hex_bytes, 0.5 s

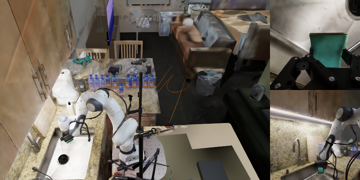R -638 1512 1133, -14 98 15, -76 0 -66, 60. Camera 1626, 0 63 78, 100 0 0

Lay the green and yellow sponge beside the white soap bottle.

7A745F49083E7F2958C12
